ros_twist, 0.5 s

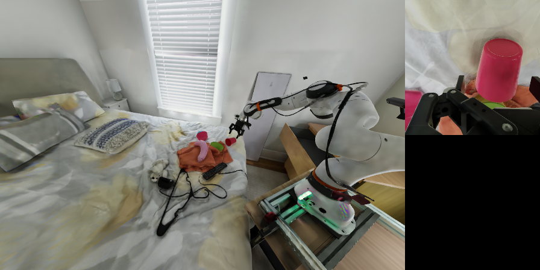R 652 -5 69, -6 45 -89, -99 -16 -1, 89. Camera -56 649 693, 75 -36 -56, -41 -91 3

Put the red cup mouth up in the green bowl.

twist: {linear: {x: -0.007, y: 0.042, z: 0.006}, angular: {x: -0.66, y: -0.11, z: 0.00}}
gripper: {position: 0.089}
